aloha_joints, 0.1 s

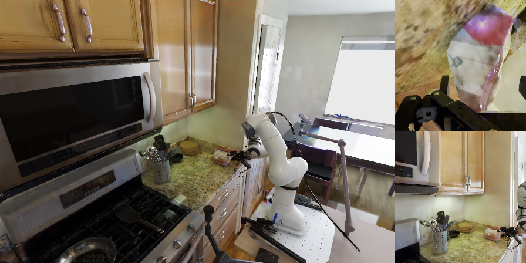R joints -19 45 -31 -114 122 110 -95, 571 -393 67, 91 12 -39, 20 69 70, 86. Camera -195 1074 985, 56 -73 -38, -79 -61 0
[-0.333, 0.781, -0.535, -1.993, 2.123, 1.928, -1.665, 0.98]

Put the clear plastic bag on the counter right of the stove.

[-0.348, 0.847, -0.528, -1.910, 2.092, 1.910, -1.647, 0.99]
